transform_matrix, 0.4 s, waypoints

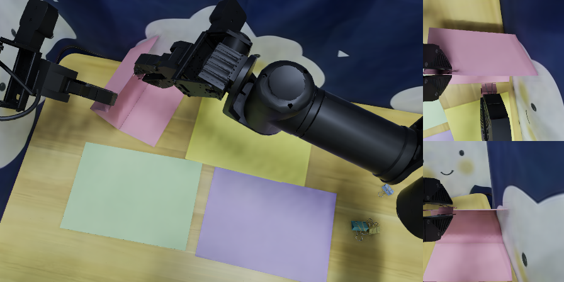R 473 229 188, 21 70 -69, -20 -65 -73, 17. L 413 296 167, 25 -37 -90, -29 -91 29, 9. Camera 174 33 793, 29 6 -96, 19 -98 0
right matrix: 0.956 -0.203 0.213 0.473 -0.294 -0.654 0.697 0.229 -0.002 -0.728 -0.685 0.188; gripper: 0.017
left matrix: 0.926 -0.288 0.245 0.413 -0.186 -0.911 -0.367 0.296 0.329 0.294 -0.897 0.167; gripper: 0.009

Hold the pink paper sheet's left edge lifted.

right matrix: 0.956 -0.203 0.213 0.473 -0.294 -0.654 0.697 0.229 -0.002 -0.728 -0.685 0.189; gripper: 0.014
left matrix: 0.925 -0.289 0.245 0.413 -0.188 -0.912 -0.365 0.296 0.329 0.292 -0.898 0.167; gripper: 0.000
